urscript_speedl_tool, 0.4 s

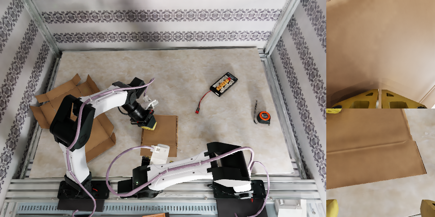R -24 859 265, 15 72 68, 98 0 -21, 69. L -62 894 424, 54 79 -28, 73 -61 -30, 0. Camera 966, -1 87 50, 100 2 0

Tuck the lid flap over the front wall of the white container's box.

speedl(in_tool([0.031, -0.043, 0.053, -0.02, 0.03, 0.01]), a=5) # right
rq_move(63) # right
speedl(in_tool([-0.009, -0.033, 0.045, -0.02, -0.02, -0.02]), a=5) # left
rq_move(255) # left
